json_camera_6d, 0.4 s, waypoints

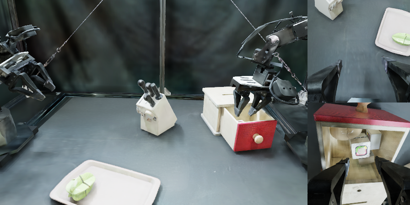R 270 30 742, -17 88 44, -94 -1 -34, 40. L -285 -30 662, 76 59 27, 2 38 -92, 69. Camera 416, 0 -92 -40
{"right": {"position": [0.270, 0.030, 0.742], "rotation": [0.296, 0.474, -0.829, -0.940, -0.011, -0.342], "gripper": 0.040}, "left": {"position": [-0.285, -0.030, 0.662], "rotation": [0.650, -0.707, -0.278, 0.024, 0.385, -0.923], "gripper": 0.069}}

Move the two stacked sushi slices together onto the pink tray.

{"right": {"position": [0.268, 0.061, 0.751], "rotation": [0.309, 0.449, -0.839, -0.941, 0.018, -0.337], "gripper": 0.041}, "left": {"position": [-0.285, -0.030, 0.662], "rotation": [0.651, -0.707, -0.277, 0.026, 0.385, -0.922], "gripper": 0.069}}
